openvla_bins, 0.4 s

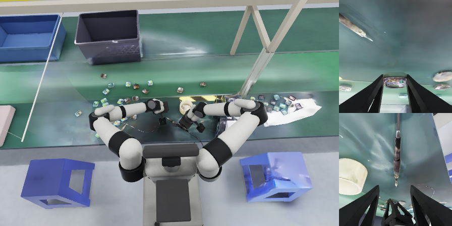R 89 54 1212, -27 25 93, -57 74 -36, 49. L -63 -24 1307, -6 11 99, -98 17 -8, 36. Camera 1202, -1 -46 -89

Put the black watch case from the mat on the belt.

128 128 128 128 128 128 141 128 127 127 128 128 128 75
